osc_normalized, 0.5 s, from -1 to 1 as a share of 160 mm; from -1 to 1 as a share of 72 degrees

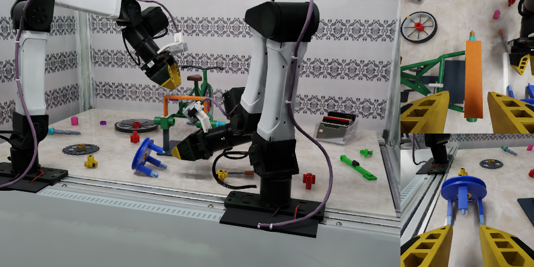R 131 -44 62, -5 93 -36, 100 3 -4, 30. L 295 27 199, 6 -64 -77, -100 -8 -2, 42. Camera -865 -412 398, 92 29 -27, 30 -95 1

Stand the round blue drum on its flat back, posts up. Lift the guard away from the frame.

[0.003, 0.004, 0.001, 0.002, -0.001, 0.000, 0.37, 0.002, -0.001, 0.001, -0.004, 0.002, -0.001, 0.10]
